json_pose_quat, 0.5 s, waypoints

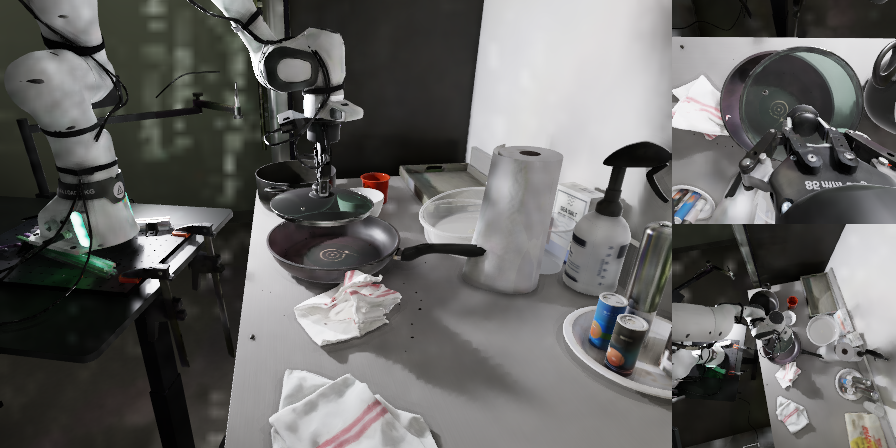R 460 181 157, -4 -4 -100, -31 95 -2, 46. Camera 671 -777 503, -17 90 -41, 98 18 -1
{"arm": {"position": [0.460, 0.181, 0.157], "rotation": [0.021, 0.157, -0.987, 0.015], "gripper": 0.046}}

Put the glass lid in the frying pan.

{"arm": {"position": [0.492, 0.137, 0.101], "rotation": [0.001, 0.160, -0.987, 0.001], "gripper": 0.006}}
